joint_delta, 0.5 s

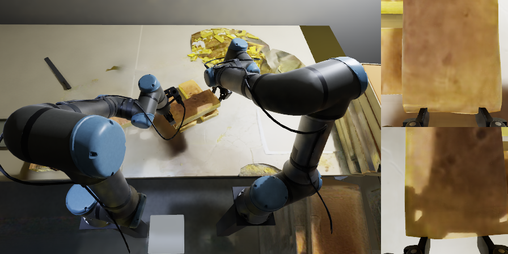R joints -70 -110 -106 -57 103 -99, 543 -199 73, -13 22 -97, 88 48 0, 58. L joints -103 -96 -130 -35 81 47, 409 43 71, 12 -22 -97, -88 -48 0, 58. Camera -187 -28 988, 51 -3 -86, -2 -100 2

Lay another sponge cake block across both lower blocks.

R499493496508499499501 L499492496513501499501
